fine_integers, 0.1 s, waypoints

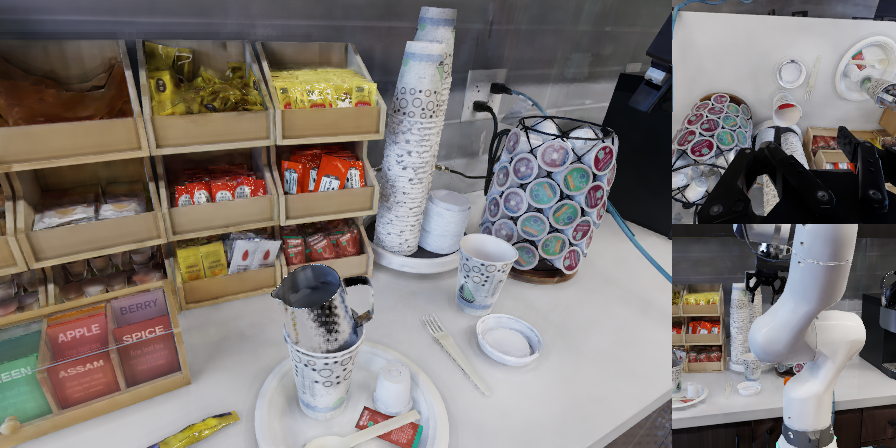R 487 42 359, 23 14 -96, -7 99 13, 66. Camera 251 529 436, 79 -40 -48, -43 -90 4
48692,4208,35903,-751,29013,2055,6631

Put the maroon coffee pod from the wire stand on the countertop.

52159,-1687,33216,8,28444,1107,6583
